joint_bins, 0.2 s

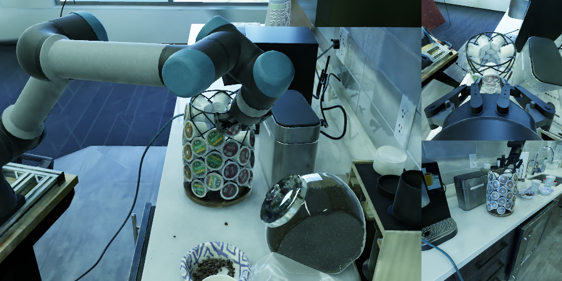R joints -190 -49 43 -51 -61 -144, 673 137 250, -38 56 -73, 82 57 1, 45. Camera 889 -800 749, -25 84 -49, 96 28 0

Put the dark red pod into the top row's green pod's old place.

128 128 127 129 128 129 180
